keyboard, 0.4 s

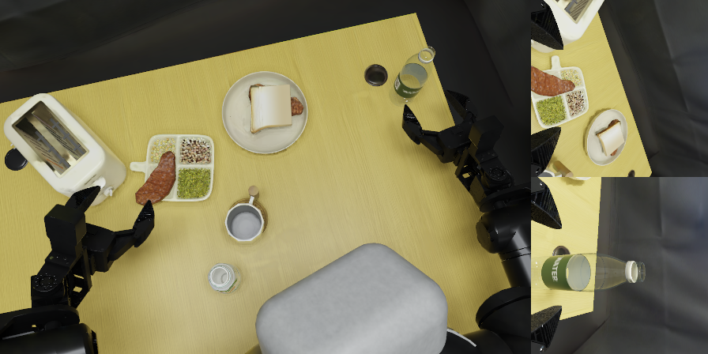R 349 989 416, -32 34 88, 94 0 34, 92. L -258 870 176, 22 59 78, 96 0 -27, 92. Camera 1127, 0 97 23, 100 0 0

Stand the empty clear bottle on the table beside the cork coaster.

R> a1 f2 w5 x1
